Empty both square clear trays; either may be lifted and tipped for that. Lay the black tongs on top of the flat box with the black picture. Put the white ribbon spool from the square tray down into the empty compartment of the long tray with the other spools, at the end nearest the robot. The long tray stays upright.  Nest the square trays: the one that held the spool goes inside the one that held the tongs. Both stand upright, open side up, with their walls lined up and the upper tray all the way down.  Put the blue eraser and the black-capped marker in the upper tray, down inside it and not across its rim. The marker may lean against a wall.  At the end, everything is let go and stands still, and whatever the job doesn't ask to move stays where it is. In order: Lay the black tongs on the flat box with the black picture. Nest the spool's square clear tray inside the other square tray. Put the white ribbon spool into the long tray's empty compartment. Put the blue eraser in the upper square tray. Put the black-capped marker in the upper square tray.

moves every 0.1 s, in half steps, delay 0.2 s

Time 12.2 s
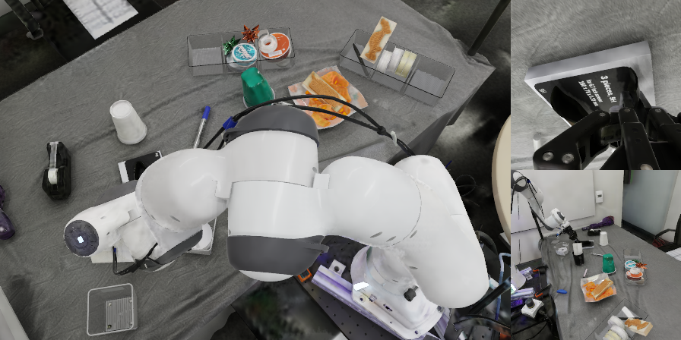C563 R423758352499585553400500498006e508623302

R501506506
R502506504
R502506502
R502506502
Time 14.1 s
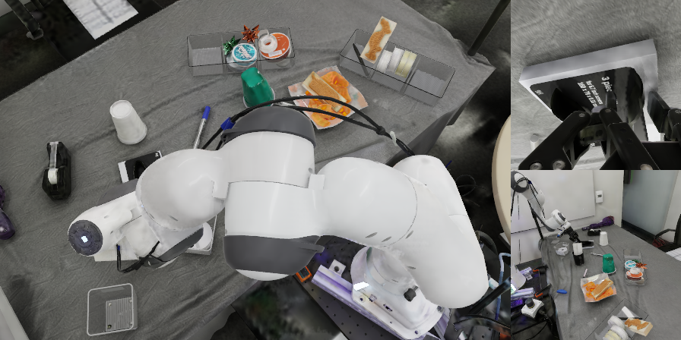C563 R423760354498584554400500497034e507624303

R505492492
R505494494
R506492497
R506492499
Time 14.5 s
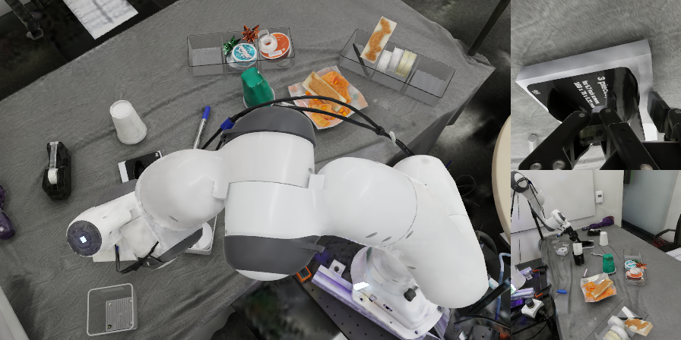C563 R422760353498584554400500497034e507624303

R506492499
R506454499
R506416497
R526394481500500500500
R550388465498502502500
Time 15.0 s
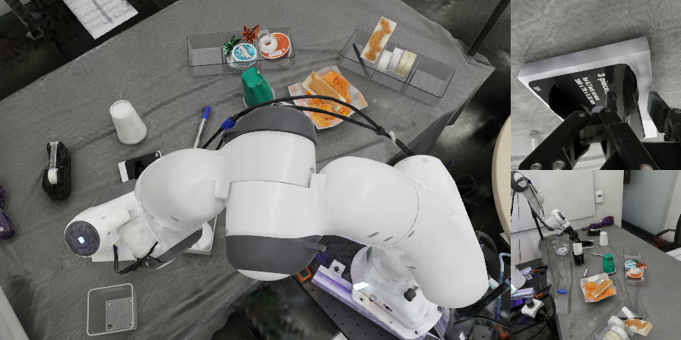C563 R421754354498584555400500498034e510620302

R580414448498504502500
R599442442498504502500
R596466448500506504500
R598482450502506504500
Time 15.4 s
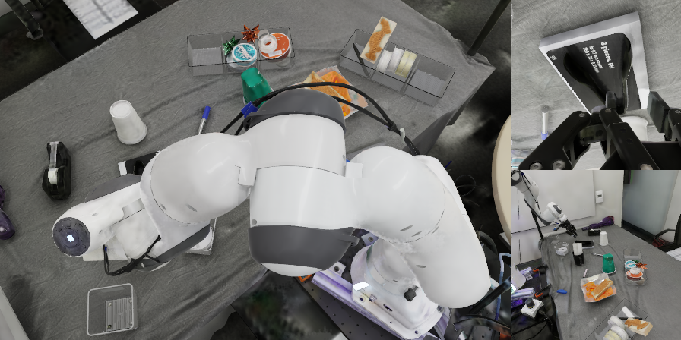C563 R426741348498584554400499499034e517612301

R598488452501508506500
R589490457501508506500
R589490455501508508500
R590488454503510508500
